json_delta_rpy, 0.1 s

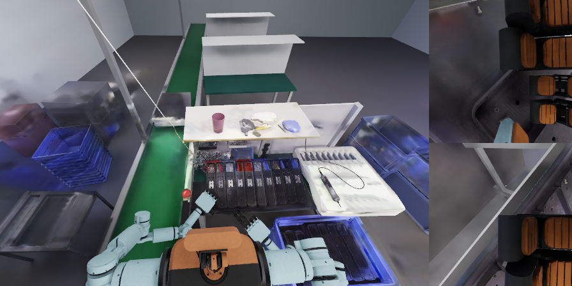R 269 -224 44, 45 2 -89, -86 -26 -44, 145, tips -79 -43 124, -126 -204 92, -100 -217 87, -14 -82 62, 5 -92 53. L 439 -8 43, 24 6 -97, 92 -34 21, 19, tips -73 83 100, -70 109 105, -47 120 105, -12 83 62, 8 92 53. Camera -84 0 1219, 68 -4 -73, -6 -100 0

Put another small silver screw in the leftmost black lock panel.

{"left": {"position": {"x": -1.9, "y": -1.0, "z": 4.8}, "grip": 0.14}}
